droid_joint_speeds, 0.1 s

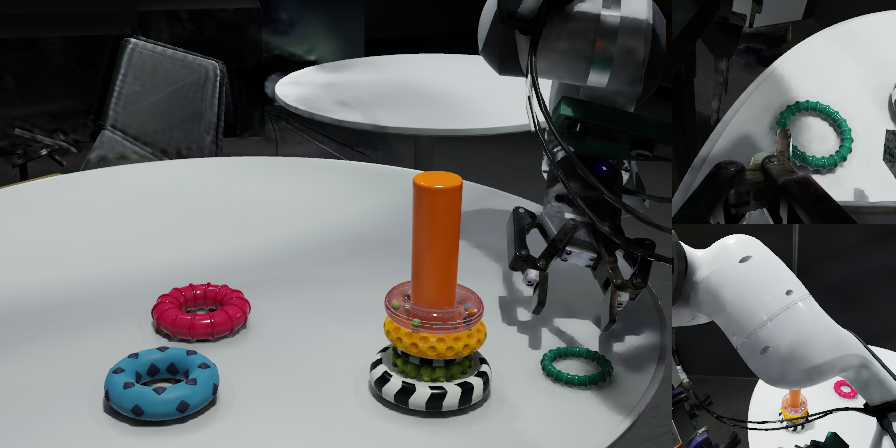R joints -37 61 -28 -83 44 77 -7, 346 -335 42, -3 85 -52, 96 17 22, 57. Camera 323 539 456, 26 -90 -36, -96 -27 0

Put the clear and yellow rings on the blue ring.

[-0.17, -0.08, 0.15, -0.05, 0.13, 0.03, -0.59, 0.32]
